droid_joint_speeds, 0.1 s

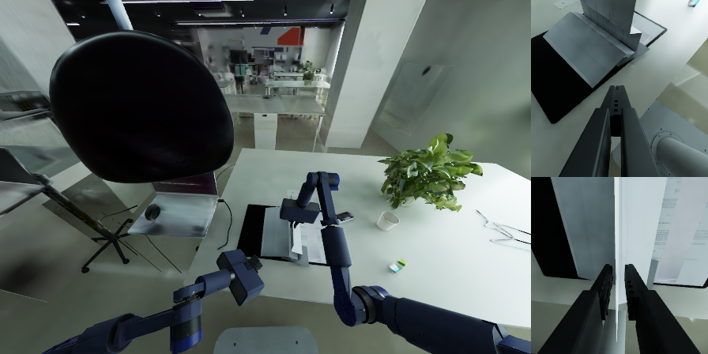R joints -44 112 92 -85 -15 113 9, 568 -136 141, 1 11 -99, -11 -99 -11, 11. L joints 45 79 -18 -115 -11 71 -29, 398 22 139, 43 -55 -71, -79 -62 0, 0. Base. Camera 175 1 755, 78 -2 -63, -2 -100 0

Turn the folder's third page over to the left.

[0.15, 0.11, -0.13, 0.28, -0.18, -0.02, 0.17, 0.61, 0.27, -0.30, -0.32, -0.35, 0.18, 0.20, 0.07, 1.00, 0.000, 0.000, 0.00]
